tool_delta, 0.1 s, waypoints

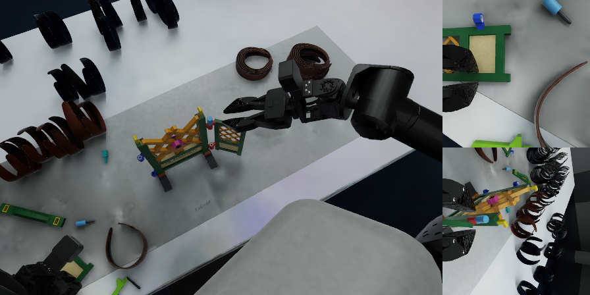R 15 604 333, -86 49 12, 15 1 99, 26. L -420 852 -70, 0 100 0, 81 0 -59, 14. Camera 872, 0 93 38, 100 0 0

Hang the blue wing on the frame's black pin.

R500482498500501506501 L500502492500501499486
